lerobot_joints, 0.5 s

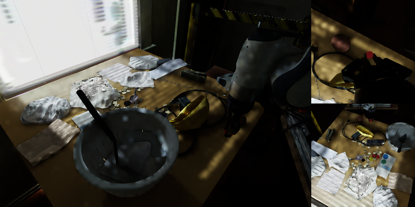R joints 3 7 -7 -166 -1 174 -2, 330 -22 41, 0 0 -100, 0 100 0, 30. Camera 466 484 534, 20 -74 -64, -96 -28 2
{"j1.pos": 2.7, "j2.pos": 7.4, "j3.pos": -6.6, "j4.pos": -166.5, "j5.pos": -0.6, "j6.pos": 173.6, "j7.pos": -2.2, "grip.pos": 34}

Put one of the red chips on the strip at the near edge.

{"j1.pos": 2.2, "j2.pos": 9.8, "j3.pos": -5.8, "j4.pos": -165.5, "j5.pos": 1.0, "j6.pos": 175.2, "j7.pos": -3.5, "grip.pos": 0}
